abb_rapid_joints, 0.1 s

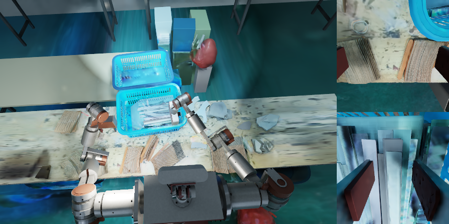R joints 160 -109 -113 -39 13 96 114, 599 -5 149, 21 6 -97, -97 -12 -22, 36. L joints -130 -75 113 -114 -41 139 -43, 473 428 261, 2 0 -100, 0 -100 0, 84. Camera -82 42 1402, 51 -1 -86, -6 -100 -2
T_ROB_R: MoveAbsJ [159.8,-109.5,-113.2,-39.5,12.8,96.4,113.7], vmax, fine, tool0;
T_ROB_R: g_MoveTo 36.1;
T_ROB_L: MoveAbsJ [-129.7,-75.5,112.5,-113.6,-40.5,139.4,-43.1], vmax, fine, tool0;
T_ROB_L: g_MoveTo 84.0;

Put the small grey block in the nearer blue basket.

T_ROB_R: MoveAbsJ [160.2,-109.6,-113.1,-39.6,12.9,96.9,113.8], vmax, fine, tool0;
T_ROB_R: g_MoveTo 35.8;
